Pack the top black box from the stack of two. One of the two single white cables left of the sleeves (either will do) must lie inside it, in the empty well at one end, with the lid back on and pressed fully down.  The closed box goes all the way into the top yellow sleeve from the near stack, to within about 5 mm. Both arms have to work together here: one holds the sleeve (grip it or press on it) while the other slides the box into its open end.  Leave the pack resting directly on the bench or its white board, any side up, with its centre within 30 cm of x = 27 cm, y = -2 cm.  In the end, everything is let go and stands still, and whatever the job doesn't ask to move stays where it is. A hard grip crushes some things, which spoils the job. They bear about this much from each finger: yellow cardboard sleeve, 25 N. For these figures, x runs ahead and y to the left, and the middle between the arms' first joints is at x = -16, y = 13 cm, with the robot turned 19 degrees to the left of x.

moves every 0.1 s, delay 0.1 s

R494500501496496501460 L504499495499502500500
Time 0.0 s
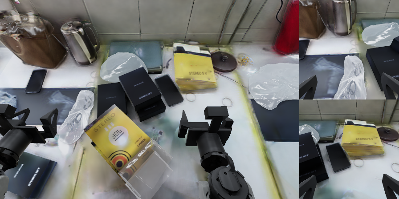C561 R538610299502536593600500498089e531600140 L417611302503537593600501496090e417600143

R488502502492491503460 L507500490497504501500
R483500504490487504460 L512499484495507502500
R483497507490486504460 L514500481494508503500
R483497507489485504461 L514498479494508503500
R482498506489485504476 L515498479494509503500
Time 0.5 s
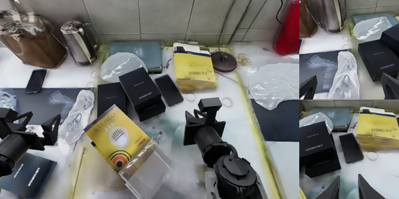C561 R532612300484550585599507515014e539602146 L423609297512542590599502486090e412598139

R482498506489485504500 L516498478494509502500
R483499506488485504500 L515499478494509503500
R482501506488485504500e565494540 L515499478494509503500
R483500507489486503500e600477548 L515499479494509503500
R483502505487483503500e617463558 L514498479494508503500
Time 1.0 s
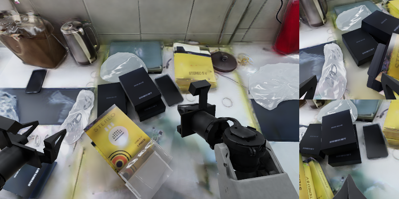C561 R523610303461561569592520534000e555604161 L431608286525551583595504469090e402594135

R481505504483480504500e622452572 L515498479494509503500
R479506504480477504500e624441587 L515498479494509503500
R479504506478475504500e620433599 L515498479494509503500
R480505506475474504500e613425608 L515497479495509503500
R482506506473472504500e603419614 L515497479495509503500
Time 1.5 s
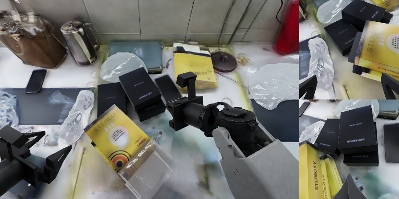C561 R513610304446564555583529548000e579597175 L440606276535559573589504454090e391590133

R485506507472472504500e593413620 L514498479494509503500
R488505509470471503500e582408623 L515498480494509503500
R489505509469470504500e571403627 L514497482495508503500
R489505509467469504500e560399631 L514498483495508503500
R498505509469474503500e555402619 L508499490497505502500e483498509
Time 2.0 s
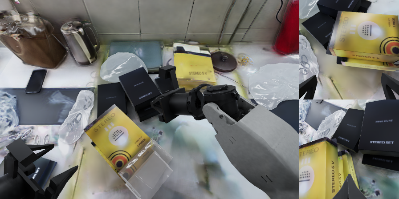C561 R500611305432566531568541561000e595586197 L449605264544568558579502438090e380587135

R499505507468472503500e547400620 L508499496497505502500e483502516
R501505506467472503500e540398620 L510500498496506503500
R506505506468474502500e535401612 L508499500497505502500
R509505504469476502500e530405605 L504500504498504502500
R513504503471478502500e526408597 L501502507498503504500e431481561
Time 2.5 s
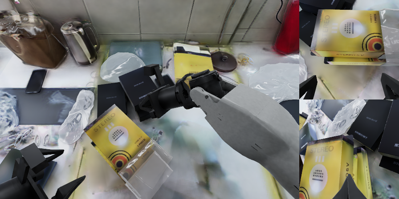C561 R492612304426566512556550566000e600578213 L454605262549570552573499432090e370585144

R516504503472480501500e523411590 L503503508498504504500e441483561
R518503503474482501500e520415583 L501504510498504504500e453486556
R519502503476483500500e516419576 L500504511499503504500e465489548
R520502502478485500500e513424570 L499502512499503503500e477492539
R520501503480487500500e511428564 L499501511500502502500
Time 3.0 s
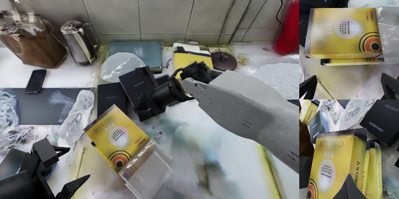C561 R488614301425565491545561566000e603568227 L457606263549574546570498428090e351580164

R521499505483490500500e510437553 L499500507
R522498507486492500500e509445544 L499501503e498500506
R521497509489495499500e507454535 Le498499503
R519496510492497499500e506463526
R516495510495499500500e505473517 L498501502
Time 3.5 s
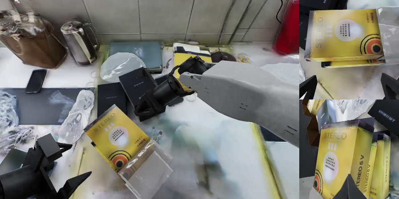C561 R490615299426563475538569561000e605557238 L457606264550574545568498427090e348579169

R511494510e504484509 L499500502
R506495508 L499500501
R502497502
hold
R502501498
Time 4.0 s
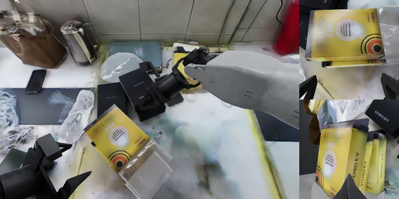C561 R493613303426562474538570561000e606550242 L457606265550574545568499427090e348579169

R501501499
hold
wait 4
R497510497501502502500 L503514504503500497500
R492520494503505504500 L505529508506499495500
R495519492501504502500 L502526503503500497500
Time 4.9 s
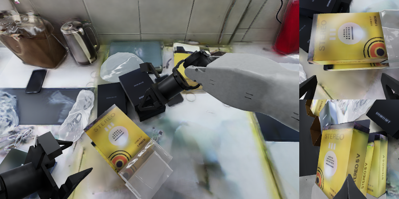C561 R492614303424560476537570560000e606551241 L458608268551571549569500428090e348579170

R495522488498499499500e497499505 L502527501498500500500e497499509
R492522492499497498500e492496514 L506528505497500501500e502505515
R492512502501498498500 L504527508498500502500
R487502503 L502524512499499503500
R488503497501498500500 L507525510497499503500
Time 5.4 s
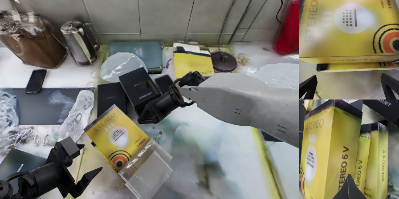C561 R490627297425561475538571558000e605553242 L458624270549573548570500428090e349580173

R489503493e496497507 L511519508497499501500e509511517
R489500492e498495506 L510506510e504506518
R490497493 L508497511
R489493495 L506497513503500499500
R493491488 L508497501503500498500
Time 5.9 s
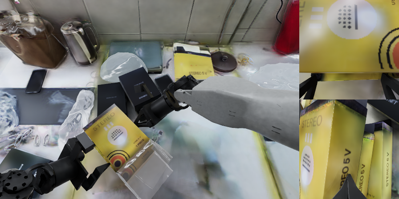C561 R487628296426563477540569560000e604552243 L462629273548575546570499429090e352584178

R497491481 L509495493e496497503
R498493481498499502500 L508495491e493495505
R499498481497498501500 L508495492
R497499484498498501500 L506495495
R498499485 L506496494
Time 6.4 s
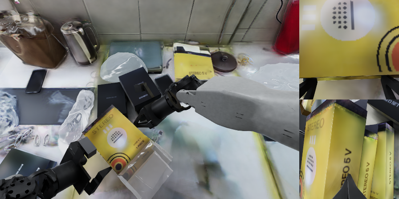C561 R488626293426563477540569560000e606551241 L464630269548575546570499429090e351583180

R499500484498498501500 L507497493e497498504
R499500485498498500500 L507497494501500499500e496497507
R499500485498497500500 L506496496
R498499485498497500500 L505496496
R497499488 L505497497
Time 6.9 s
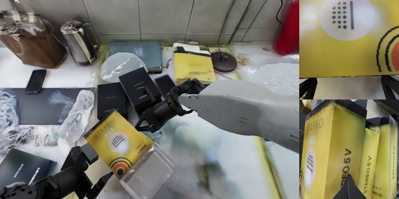C561 R489626290426563476540569560000e608551239 L466630266548575546570500429090e350582180

R496498490 L504497499e499499504
R495498492 L503496501e499499504
R495498492 L502495503
R495498492 L503496501
R495498493 L503496501
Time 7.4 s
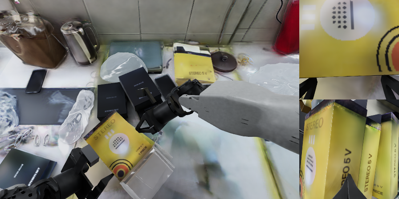C561 R490627289427564476540569560000e608550239 L466630265548575546570500429090e349581180

R495498493 L503496501
R496498493 L503496501
R503498502 L499496497
R510498510 L495496493
R516496519 L493483492
R520496526 L491473491
R521496534503503499500 L495466497499501501500e487488511
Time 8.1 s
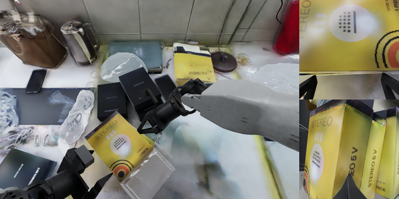C561 R493626289426560470536573558000e608550240 L464623265549573549571500429090e347579181

R519497537503505499500 L500467502498502501500e490492520
R518500534502505498500 L500466510
R516502533502505498500 L498475526501503502500
R515501535502505499500 L500490531498505502500
R514502535502505499500 L500499538498505503500e498495548
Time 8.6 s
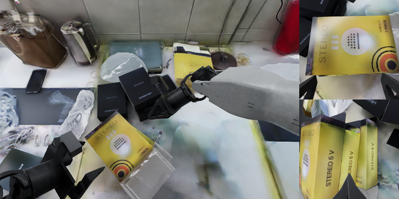C561 R500626302425561475540572556000e608548242 L464611269549575545568499427090e344576188

R513501536502506499500 L499499541499504503500e496491552
R513500535502506499500 L500500541498506503500e496488554
R513501534501505500500 L496500549498506504500e498486556
R509500523501503500500 L495500541499504504500e496485547
R509500524502504499500 L496499542499505504500e498484548
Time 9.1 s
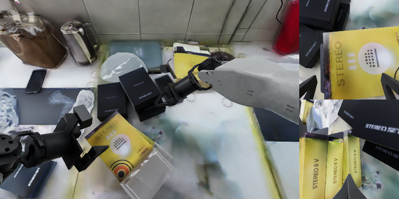C561 R507628316423561482545572552000e605548245 L465612285549578539563500422090e345574207

R511500528502505499500 L497499545498506504500e500482549
R513501535502505499500 L496499551498506504500e502481552
R510499525502504499500 L496499540499504503500e500481542
R509499525502504499500 L497499541499504503500e502480543
R510500527501504499500 L498499544498505503500e504479544
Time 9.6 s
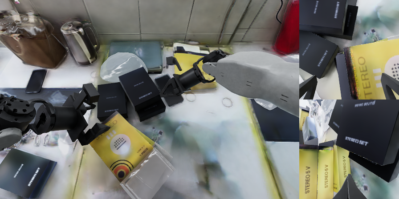C561 R511628325423562486548572550000e603548247 L464613297548581534557500418090e345569222

R513501534501505499500 L497498550498505504500e507478546
R509499524502504499500 L498497539500504503500e504480537
R509500524502504499500 L499497539499504503500e506479537
R510501528501504500500 L499497542499505503500
R512502534501505499500 L498497548499505503500e511478539
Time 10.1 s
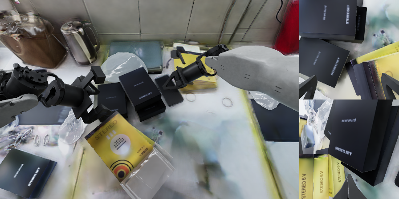C561 R515629336421561491551573546000e599549251 L464615313547584526550498414090e348561238

R507499524502503499500 L499496533501502502500e506481528
R503500524502503499500 L501498530500503502500e508481527
R502502529501503499500 L502502532498504502500
R502504533501504499500 L500506538499503503500
R500500524502502499500 L503502526
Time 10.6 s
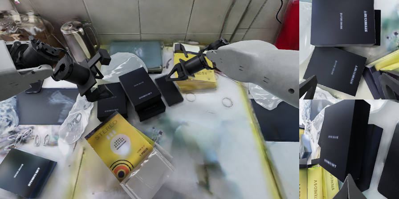C561 R518631346421561495553572544000e593551256 L464615328545586522546499411090e352554251

R496501518 L506506514500502500500e509489517
R495502516 L509512507e508490515
R495503517 L505516506
R493501514 L506507510
R496501512 L506509504
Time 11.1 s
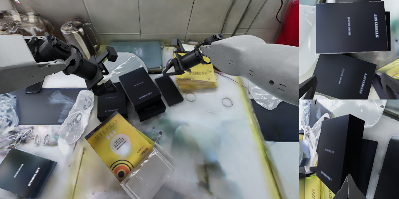C561 R515632353421561496553572544000e586552261 L467620334545587521543499410090e357551258

R498501511 L504509503e505494509
R500500511 L503509502e504491510
R500500511 L502506504
R499500510 L503501508501500501500
R499500510 L503504505
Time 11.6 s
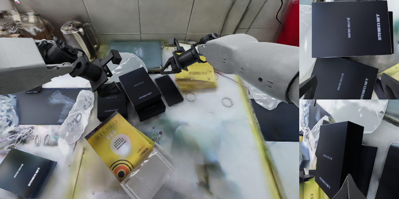C561 R512633356421561496553572544000e582553263 L469624336545587520543499410090e360550261

R501500508 L502504502
R503499506 L500503500e500495503
R504498505 L498503499e499495502
R504498505 L498501500
R505498505 L499499501
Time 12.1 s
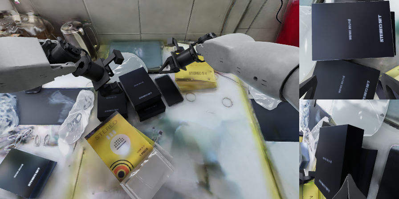C561 R511633356421561496553573544000e580553264 L470625336545587520543499410090e361549262

R505499505
R503499504
R501499503 L499501499
R502500502
hold
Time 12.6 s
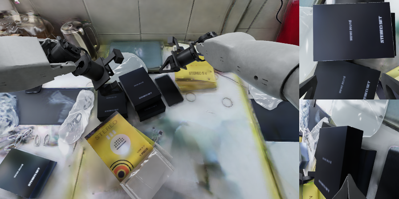C561 R512633357421561496554572544000e580553264 L470625336545587521543499410090e361549262

hold
hold
R493508500 L500513502
R485516500 L500526504500499500500
R477522498 L500537504
R471524495499497501500 L503542500499499500500
